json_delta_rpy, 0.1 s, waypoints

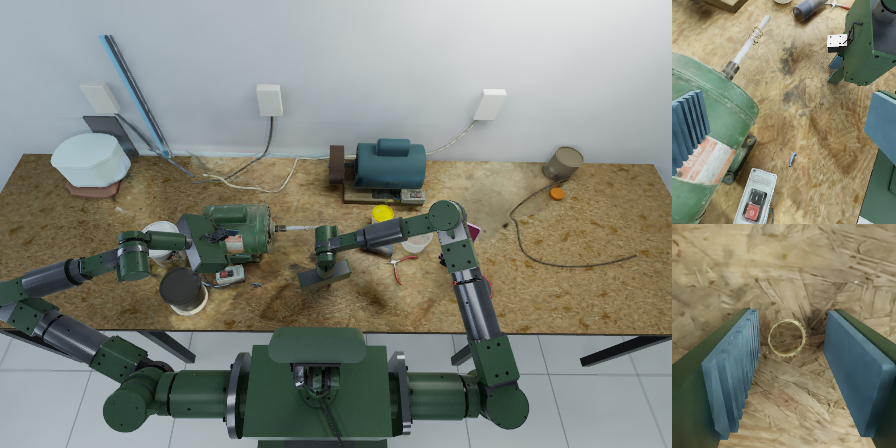R 368 3 20, 17 4 -99, 32 -95 1, 34. L 381 233 258, 33 -63 -70, -88 -47 0, 86. Camera -105 -18 1169, 52 -2 -85, 1 -100 2

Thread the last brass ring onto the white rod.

{"right": {"position": {"x": -0.2, "y": 1.9, "z": -5.4}, "rotation": {"roll": -0.1, "pitch": 0.0, "yaw": 0.0}, "grip": 0.38}, "left": {"position": {"x": 0.3, "y": 0.7, "z": 0.2}, "rotation": {"roll": 0.2, "pitch": 0.0, "yaw": 0.1}}}
